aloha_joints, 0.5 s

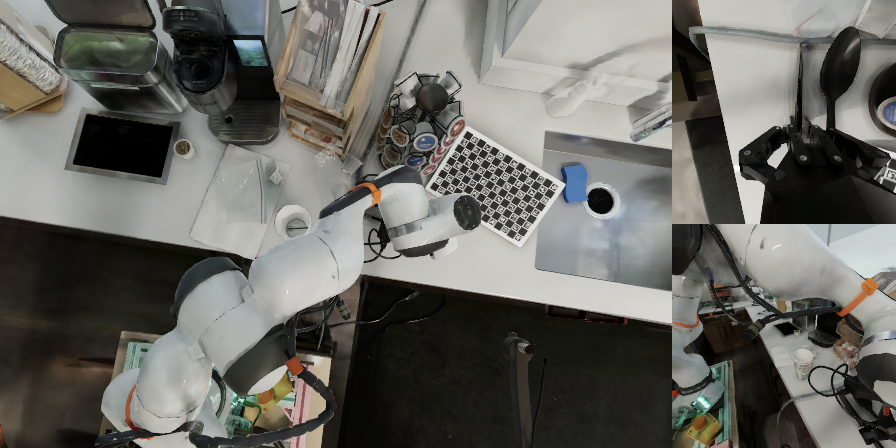R joints -25 38 -25 -94 31 117 38, 479 -432 21, 5 24 -97, 98 -20 0, 21. Camera 276 -288 1127, 17 2 -99, 13 -99 0
[-0.444, 0.659, -0.433, -1.635, 0.532, 2.044, 0.659, 0.23]

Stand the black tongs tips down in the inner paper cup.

[-0.204, 0.355, -0.570, -1.802, 0.209, 2.142, 0.897, 0.00]
